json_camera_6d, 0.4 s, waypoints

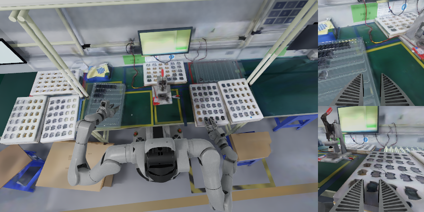R 392 117 1317, -27 -69 67, 96 -26 12, 35. L -343 2 1292, 20 -29 94, 96 24 -14, 41. Camera 1290, -1 -46 -89
{"right": {"position": [0.392, 0.117, 1.317], "rotation": [-0.090, -0.678, -0.729, 0.958, -0.260, 0.124], "gripper": 0.035}, "left": {"position": [-0.343, 0.002, 1.292], "rotation": [0.183, -0.929, -0.323, 0.962, 0.237, -0.136], "gripper": 0.041}}

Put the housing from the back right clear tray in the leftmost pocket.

{"right": {"position": [0.391, 0.040, 1.308], "rotation": [-0.119, -0.705, -0.699, 0.948, -0.291, 0.132], "gripper": 0.040}, "left": {"position": [-0.343, 0.002, 1.292], "rotation": [0.183, -0.929, -0.322, 0.962, 0.236, -0.136], "gripper": 0.042}}
